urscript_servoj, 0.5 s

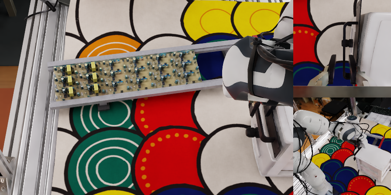R joints -5 -11 -5 -151 -2 140 37, 410 -73 182, 0 0 -100, -2 -100 0, 23. Camera -7 207 892, 54 -3 -84, -2 -100 2
servoj([-0.0879, -0.1907, -0.0936, -2.6396, -0.0373, 2.4467, 0.6530])
rq_move(181)

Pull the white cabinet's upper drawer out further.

servoj([-0.0421, -0.1470, -0.0495, -2.6635, -0.0191, 2.5141, 0.7297])
rq_move(183)
